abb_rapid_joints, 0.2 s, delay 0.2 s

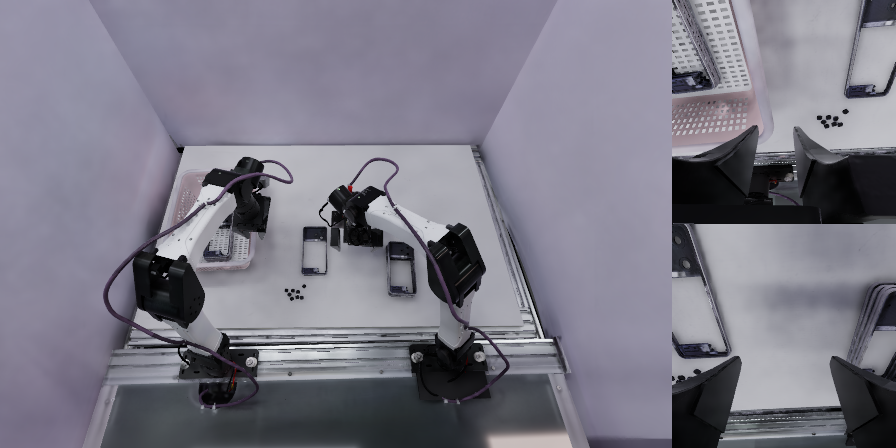R joints 39 110 89 -59 11 42, 299 -70 87, 26 -3 -97, -6 -100 1, 91. L joints -16 97 88 -68 -2 -12, 312 211 154, 23 -3 -97, -9 -100 1, 38. Camera -158 5 961, 52 -2 -85, -3 -100 1
T_ROB_R: MoveAbsJ [39.3,109.8,89.0,-58.6,11.0,41.8], vmax, fine, tool0;
T_ROB_R: g_MoveTo 91.3;
T_ROB_L: MoveAbsJ [-16.3,96.6,87.7,-67.7,-2.1,-11.5], vmax, fine, tool0;
T_ROB_L: g_MoveTo 37.7;

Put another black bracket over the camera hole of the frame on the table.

T_ROB_R: MoveAbsJ [23.3,90.1,63.0,-49.2,6.9,25.9], vmax, fine, tool0;
T_ROB_R: g_MoveTo 91.6;
T_ROB_L: MoveAbsJ [-41.2,92.1,75.4,-59.0,-2.5,-11.4], vmax, fine, tool0;
T_ROB_L: g_MoveTo 22.3;
